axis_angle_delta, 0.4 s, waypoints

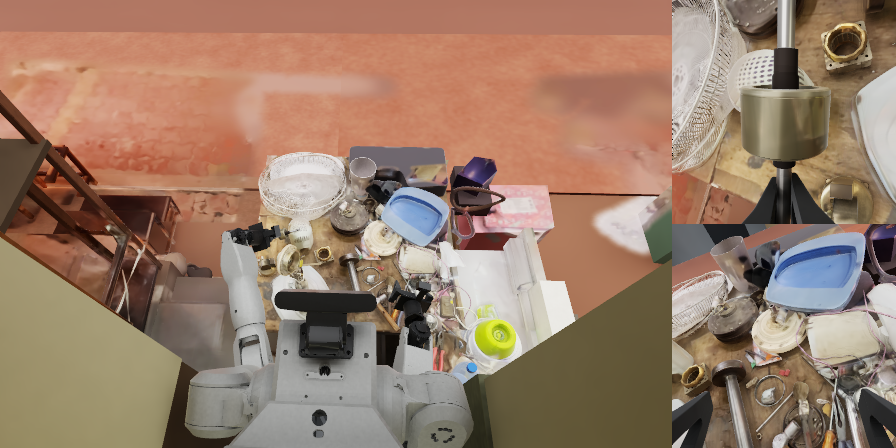R 435 -249 306, 92 0 -40, -13 -95 -30, 89. L 664 259 235, 45 -46 -76, -89 -24 -38, 8. Camera -106 -38 1623, 51 3 -86, 2 -100 -2

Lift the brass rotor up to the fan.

right position: -0.1 -0.3 0.1
left position: 1.0 -5.2 5.5; rotation: 0.06 -0.70 -0.71 16.4; gripper: 0.0
